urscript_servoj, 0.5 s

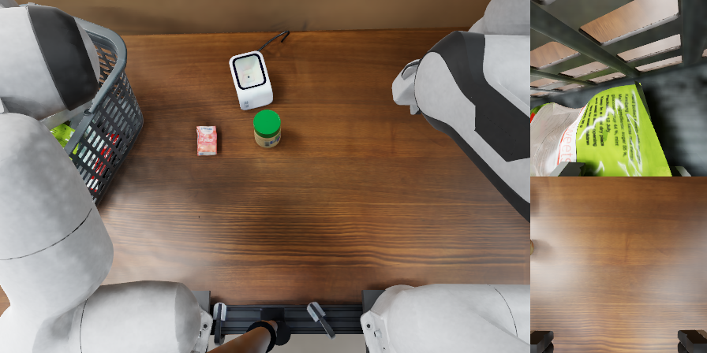R joints -1 -37 -1 -158 1 120 44, 335 -257 339, 0 2 -100, -2 -100 -2, 78. L joints 6 35 23 -122 15 142 4, 428 552 67, -35 24 -91, 75 -51 -42, 43. Camera 26 26 902, 32 2 -95, 0 -100 -2
servoj([-0.0183, -0.6499, -0.0134, -2.7524, 0.0149, 2.1026, 0.7686]) # right
rq_move(0) # right
servoj([0.1106, 0.6186, 0.4059, -2.1357, 0.2548, 2.4838, 0.0710]) # left
rq_move(113) # left

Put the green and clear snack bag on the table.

servoj([0.1116, 0.6159, 0.4005, -2.1417, 0.2524, 2.4899, 0.0676]) # left
rq_move(238) # left
